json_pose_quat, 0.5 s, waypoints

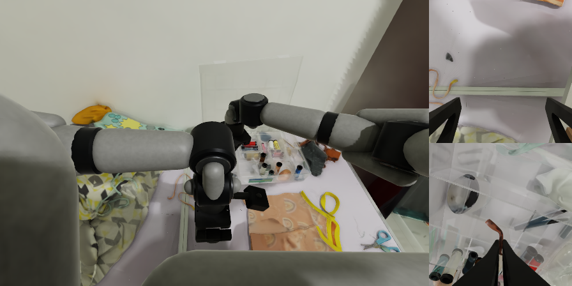R 538 0 86, 1 -1 -100, 91 41 1, 3. L 273 63 142, 0 0 -100, -100 -7 0, 84. Base. Camera 65 61 607, 70 0 -72, 1 -100 1
{"right": {"position": [0.538, 0.000, 0.086], "rotation": [0.007, 0.542, 0.840, 0.000], "gripper": 0.003}, "left": {"position": [0.273, 0.063, 0.142], "rotation": [0.001, 0.730, -0.683, 0.003], "gripper": 0.084}, "base": [0.000, 0.000, 0.000]}

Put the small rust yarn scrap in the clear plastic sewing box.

{"right": {"position": [0.537, 0.002, 0.059], "rotation": [0.004, 0.541, 0.841, -0.002], "gripper": 0.000}, "left": {"rotation": [0.001, 0.730, -0.683, 0.002]}}
